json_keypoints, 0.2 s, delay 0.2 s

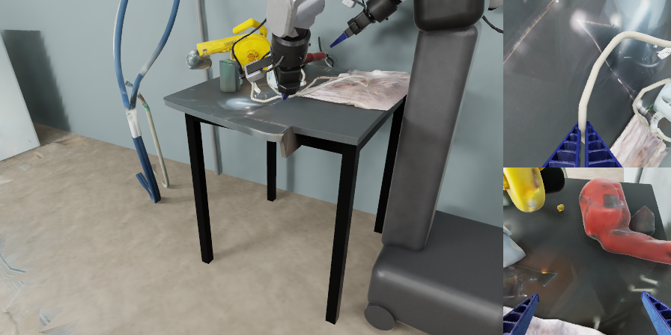R 334 -212 126, 79 13 -60, 15 -99 -2, 103. L 294 264 54, 36 -42 -83, 57 -60 56, 7. Camera -182 1142 357, 49 -73 -47, -84 -55 -3
{"right": {"points": [239.3, -227.7, 197.3, 325.3, -151.1, 127.0, 343.3, -273.1, 124.2]}, "left": {"points": [249.9, 314.5, 153.3, 301.2, 255.8, 61.1, 286.0, 271.7, 46.3]}}

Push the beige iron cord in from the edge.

{"left": {"points": [243.3, 324.2, 139.1, 292.8, 264.0, 47.3, 281.5, 275.8, 35.7]}}
